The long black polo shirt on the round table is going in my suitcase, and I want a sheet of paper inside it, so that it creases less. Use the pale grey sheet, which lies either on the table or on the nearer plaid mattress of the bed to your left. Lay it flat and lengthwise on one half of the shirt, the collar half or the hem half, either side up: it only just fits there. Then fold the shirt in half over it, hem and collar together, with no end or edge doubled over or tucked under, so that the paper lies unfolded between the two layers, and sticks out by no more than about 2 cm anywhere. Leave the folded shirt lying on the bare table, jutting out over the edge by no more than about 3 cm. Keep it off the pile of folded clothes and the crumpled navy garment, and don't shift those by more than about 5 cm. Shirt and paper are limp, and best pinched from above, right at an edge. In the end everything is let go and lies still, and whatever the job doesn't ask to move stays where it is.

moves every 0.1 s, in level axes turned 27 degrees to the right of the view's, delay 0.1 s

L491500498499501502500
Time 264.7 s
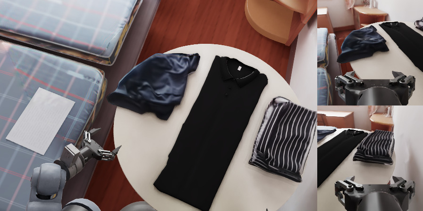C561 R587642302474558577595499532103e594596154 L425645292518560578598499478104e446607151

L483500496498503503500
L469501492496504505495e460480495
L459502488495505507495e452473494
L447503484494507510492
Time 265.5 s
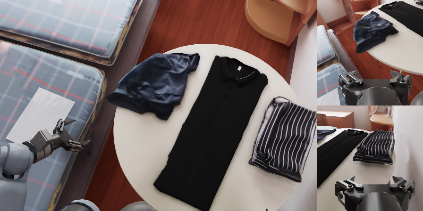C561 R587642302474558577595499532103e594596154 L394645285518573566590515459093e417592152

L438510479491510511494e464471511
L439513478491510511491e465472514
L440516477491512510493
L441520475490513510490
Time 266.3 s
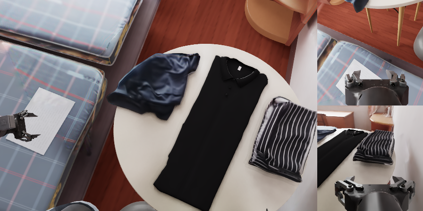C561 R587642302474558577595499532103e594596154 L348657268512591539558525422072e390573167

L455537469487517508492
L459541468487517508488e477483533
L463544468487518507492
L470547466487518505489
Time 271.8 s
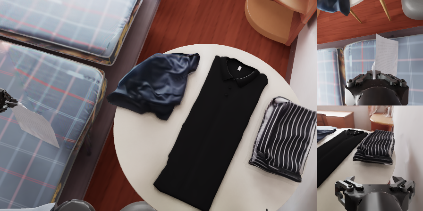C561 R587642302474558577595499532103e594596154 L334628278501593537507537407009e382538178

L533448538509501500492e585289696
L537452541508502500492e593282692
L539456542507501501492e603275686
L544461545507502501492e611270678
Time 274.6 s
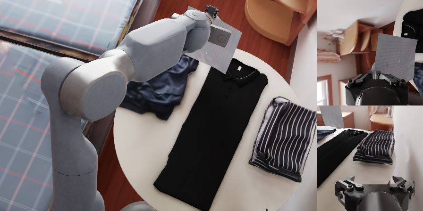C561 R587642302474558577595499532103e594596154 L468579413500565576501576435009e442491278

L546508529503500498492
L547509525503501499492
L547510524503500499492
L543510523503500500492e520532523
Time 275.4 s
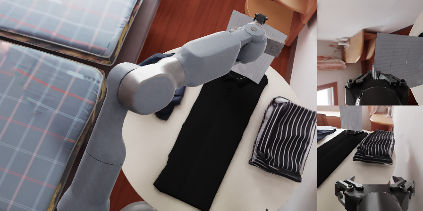C561 R587642302474558577595499532103e594596154 L502586432501559581501581441009e456513297

L503501501
hold
hold
hold
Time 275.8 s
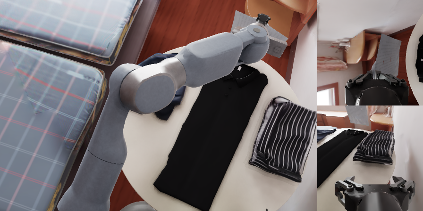C561 R587642302474558577595499532103e594596154 L503587432501558581501581442009e456515298

hold
hold
hold
hold
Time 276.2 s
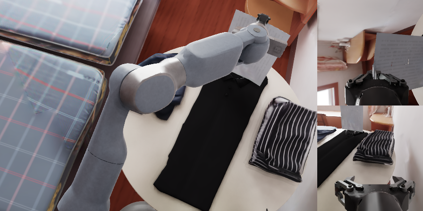C561 R587642302474558577595499532103e594596154 L503587432501559581501581441009e456515298

hold
hold
hold
hold
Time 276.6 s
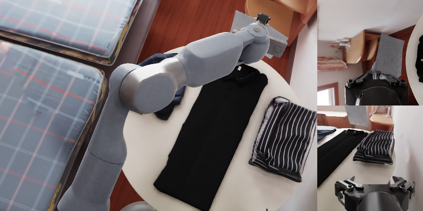C561 R587642302474558577595499532103e594596154 L503587432501559581501581441009e456515298

hold
hold
hold
hold
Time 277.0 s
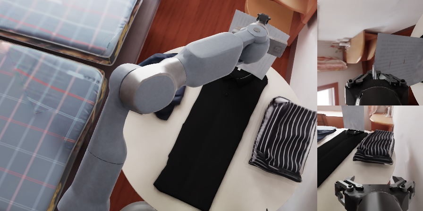C561 R587642302474558577595499532103e594596154 L503587432501559581501581441009e456515298

hold
hold
hold
hold
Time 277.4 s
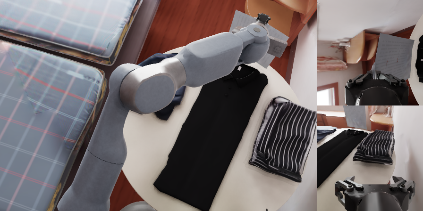C561 R587642302474558577595499532103e594596154 L503587432501559581501581441009e456515298

hold
hold
hold
hold
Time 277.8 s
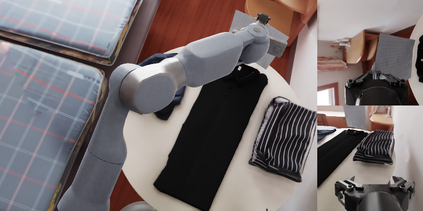C561 R587642302474558577595499532103e594596154 L503587432501559581501581441009e456515298

hold
hold
hold
hold
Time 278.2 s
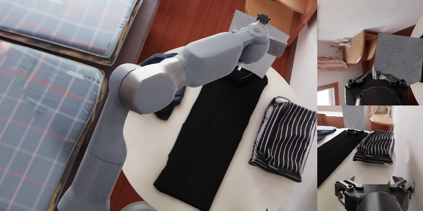C561 R587642302474558577595499532103e594596154 L503587432501559581501581441009e456515298

hold
hold
hold
hold
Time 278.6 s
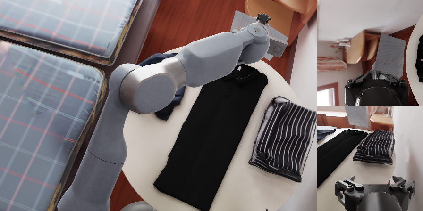C561 R587642302474558577595499532103e594596154 L503587432501559581501581441009e456516298

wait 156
L500514498499500499492
L501527497498499499492
L501533485496500500492
L503530475495501500492
L503525463493500500492e481496497
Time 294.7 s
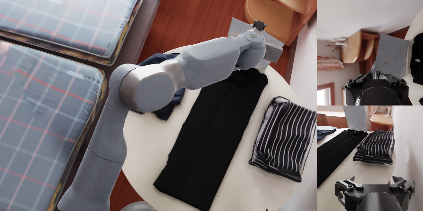C561 R587642302474558577595499532103e594596154 L503596429501561579502579439009e454518299

L504523455492500500492e479493495
L508527450491502499492
L506532449491502500492
L505537449489501500492
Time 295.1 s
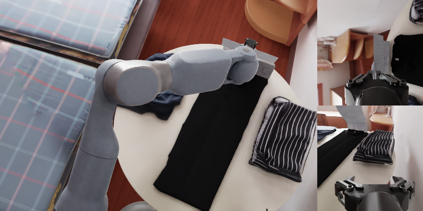C561 R587642302474558577595499532103e594596154 L503606412501569572503572431009e447515297

L506540450488501500492
L504542452488501500492e501497499
L503545453487501500492e504498500
L502545456487501500492
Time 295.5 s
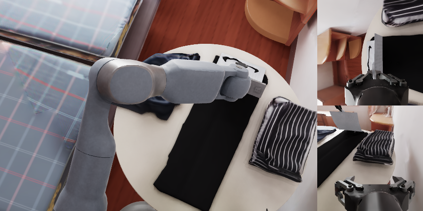C561 R587642302474558577595499532103e594596154 L505622393502581559504559419009e445515297

L503546457486500500492
L501548459485500500492
L501545463485501500492e511509506
L501542469486501500492e513510506
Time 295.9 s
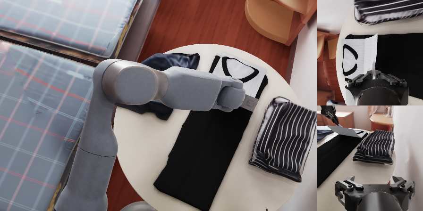C561 R587642302474558577595499532103e594596154 L505640376502591542503542409009e446519299

L500538475487500500492
L500534480488500500492
L500530484490500500492
L501524490492500500492
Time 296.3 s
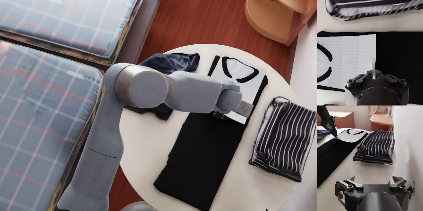C561 R587642302474558577595499532103e594596154 L506655365503597524503524403009e450524301

L500521492493500500492
L500513496495500500492
L499508498497500500492
L500504500
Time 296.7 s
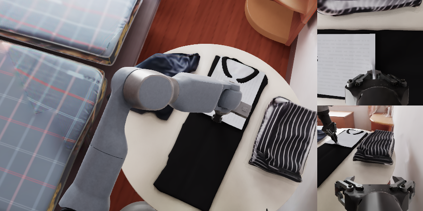C561 R587642302474558577595499532103e594596154 L506662362503599515503515401009e453529303

L500503499
hold
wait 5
L500501497
L499503494
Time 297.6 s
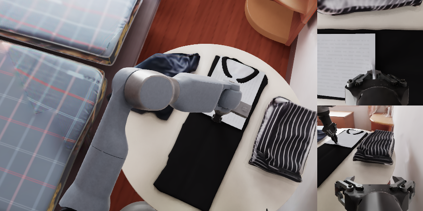C561 R587642302474558577595499532103e594596154 L506663362503599514503514401009e453530303

L500502495
L500501497
hold
hold
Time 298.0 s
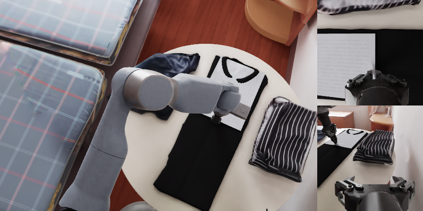C561 R587642302474558577595499532103e594596154 L506663360503599514503514401009e452530303

L500500499500499500520
L500500499500499500520
L500500499500500499517
L500500500500500500506
hold
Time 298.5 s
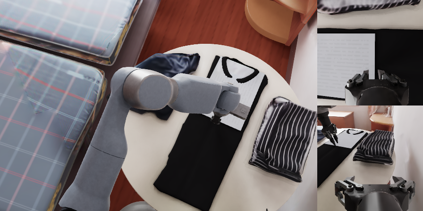C561 R587642302474558577595499532103e594596154 L506664360503599514503514401027e452530303

hold
hold
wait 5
L500489497
L499478495
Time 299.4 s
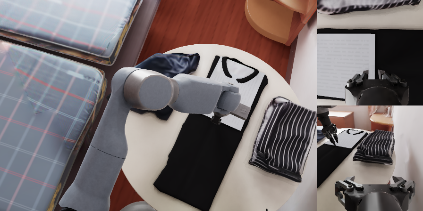C561 R587642302474558577595499532103e594596154 L506663360503599514503514401028e452529303

L501466483499501498500
L501461471499501497500
L502469452498501495510
L504480439496501493510
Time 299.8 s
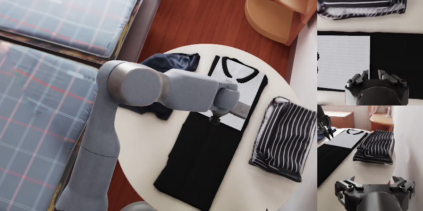C561 R587642302474558577595499532103e594596154 L505650353506599514504514401029e445519298

L502488430495502492515
L503488431496502492510e474476479
L503491430496502493507e482476479
L500494431496502494500
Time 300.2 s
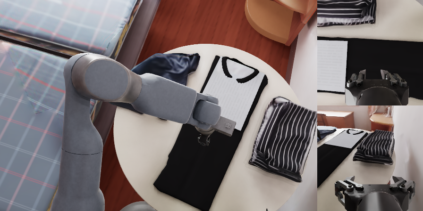C561 R587642302474558577595499532103e594596154 L507644327518598509505508400044e432511291

L499499430496502493500
L500500430496502493500e485488485
L501503428496502494500e493488488
L499506431497502495500
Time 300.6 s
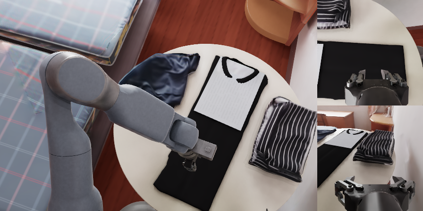C561 R587642302474558577595499532103e594596154 L507643301528596504504503400046e424507285

L500513437497501497500
L500518445
L501516459e515509513
L501512469e514506511
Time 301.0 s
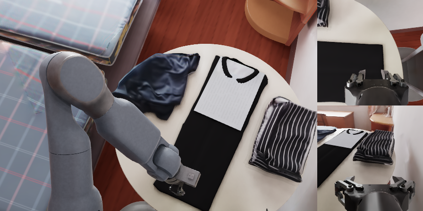C561 R587642302474558577595499532103e594596154 L507648279531595502504501400046e423509286

L500506486
L499502493
hold
hold
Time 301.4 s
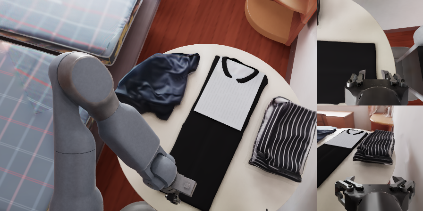C561 R587642302474558577595499532103e594596154 L507650274531595501503500400046e427511289

L500509497
L500518495
L499526492
L499530493
L499524494e497533514
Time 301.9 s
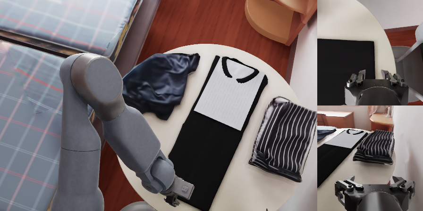C561 R587642302474558577595499532103e594596154 L507658272531595501503500400046e429517293

L500516497e492528508
L502511500
L501510501
L500506501
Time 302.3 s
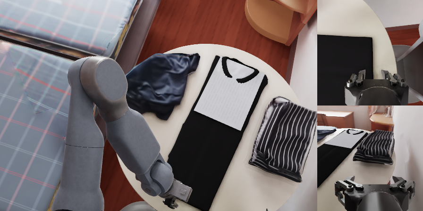C561 R587642302474558577595499532103e594596154 L507665270531595501503500400046e428526297

L500502501
hold
hold
L500500501501500500460
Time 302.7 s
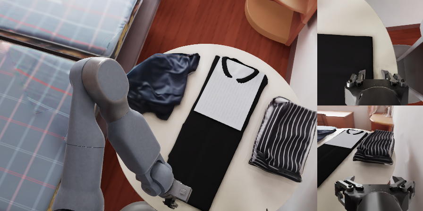C561 R587642302474558577595499532103e594596154 L507666270531595501503500400046e428528298

L500500501501500500460
L500500499500500500465
L500501499500500500484
L500500500500500500491
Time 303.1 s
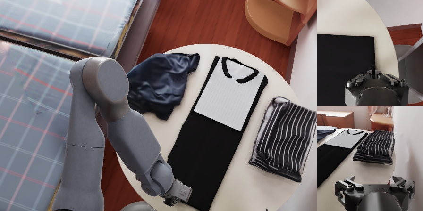C561 R587642302474558577595499532103e594596154 L507666271531595502504500400010e429527298

L500500500500500500491
L500500500500500500491
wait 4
L500490500
L500481501
L500467501
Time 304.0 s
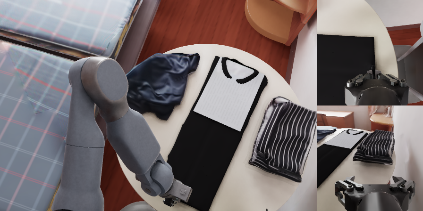C561 R587642302474558577595499532103e594596154 L507664271531595501504500400010e428525296

L500459501
L501452500
L501450499499500500491
L502445499499501499491
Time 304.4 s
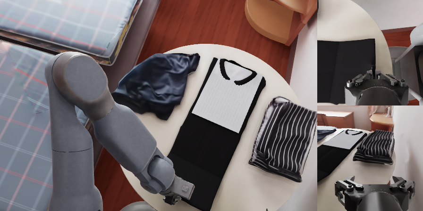C561 R587642302474558577595499532103e594596154 L507647271530595501504499400010e422510286

L502442501499501499491e489447447
L501441501498500499491e494448441
L500442504499500500491
L501446505499500500491
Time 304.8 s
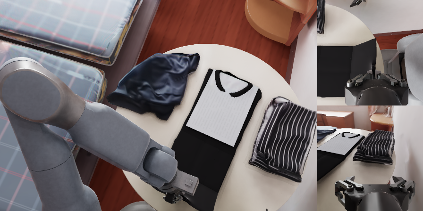C561 R587642302474558577595499532103e594596154 L507624269531595496504494400010e416492266

L503449505499500499491e493478452
L502453504499500499491e499478455
L501457506499499500491
L501468505
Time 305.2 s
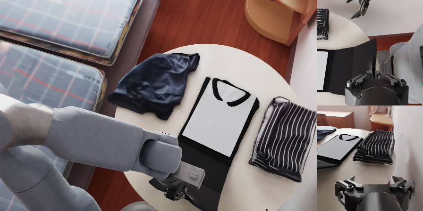C561 R587642302474558577595499532103e594596154 L507604269530595492503491400010e413484247

L502476504500500499491e507487475
L501488501e510488482
L500496505
hold
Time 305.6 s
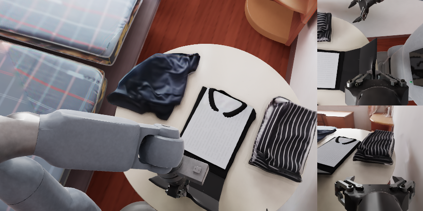C561 R587642302474558577595499532103e594596154 L507596270531595491503490401010e414480239

hold
hold
hold
L499495510498500500491
L498491520497501500491
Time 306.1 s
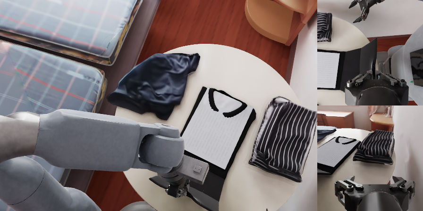C561 R587642302474558577595499532103e594596154 L507596270531595492503490401010e414480239

L498486538497500499491e517494510
L498483549496501499491e525491514
L498484562
L500486568499498499491
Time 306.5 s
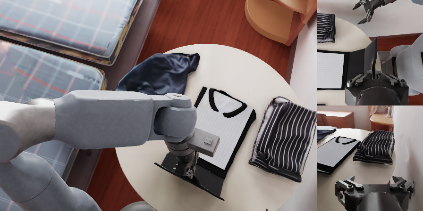C561 R587642302474558577595499532103e594596154 L505591285530594485500484401010e421479246

L501492569
L501497570e531505536
L500505568e530510539
L499510568
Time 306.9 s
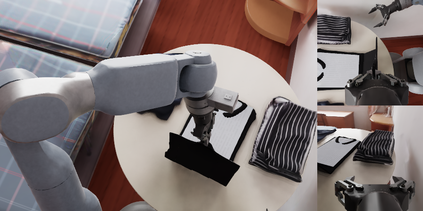C561 R587642302474558577595499532103e594596154 L506589311531594483500482402010e430482260

L499518566
L500523564
L499530560503499500491e507537543
L499535557505499500491e502540539
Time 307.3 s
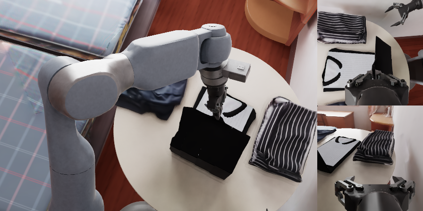C561 R587642302474558577595499532103e594596154 L505596334531594484501483402010e438490276

L501540552506499499491
L500542551507499500491
L500544548507500500491
L499545548509500500491e499545526
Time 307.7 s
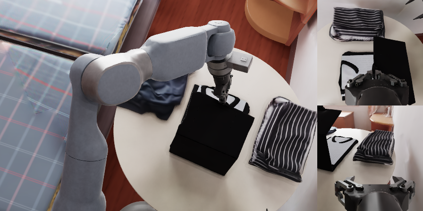C561 R587642302474558577595499532103e594596154 L505612355531595492501491400010e441505290

L499544544507499500491e496548524
L502540538504498499491
L501539536504499499491
L500538534503500500491
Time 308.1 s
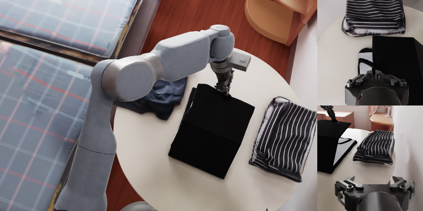C561 R587642302474558577595499532103e594596154 L505632375531595501501501400010e443525300

L498536529e510546513
L499534524502499500491e507545510
L501531520502498498491
L500531518
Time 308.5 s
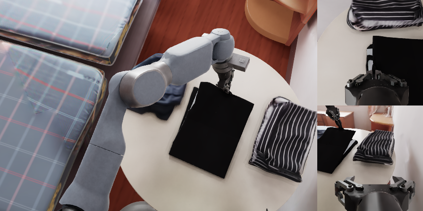C561 R587642302474558577595499532103e594596154 L505647385530595504501504400010e448542305

L500526514
L498521510
L497517508
L498517506e503522500
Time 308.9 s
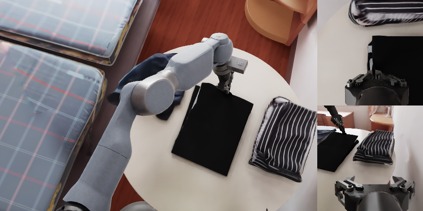C561 R587642302474558577595499532103e594596154 L505657389531595505501504400010e454553307

L498511503e499514500
L501503501
L500499502
hold
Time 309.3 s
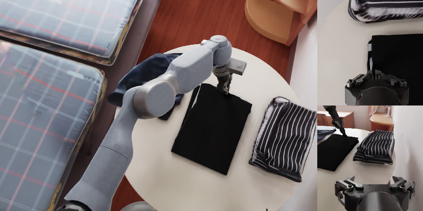C561 R587642302474558577595499532103e594596154 L505661390531595505501505400010e455558307

hold
hold
hold
L500500500500500500525
L500500500500500500525
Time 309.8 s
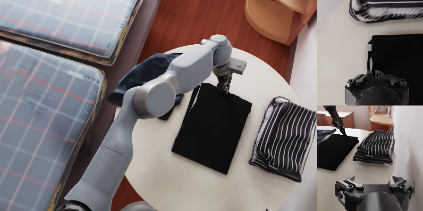C561 R587642302474558577595499532103e594596154 L505661391531595505501505400011e455558307

L500500500500500500521
L500500500500500500507
hold
hold
